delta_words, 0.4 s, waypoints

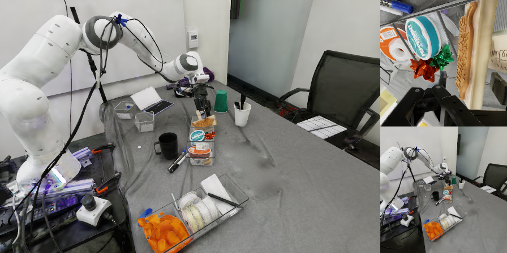R 53 532 846, 17 75 -64, 48 51 71, 57. Camera 626, -3 57 82, 100 6 0

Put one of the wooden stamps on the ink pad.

R right 6 down 14 near 16 ccw 1 open 1
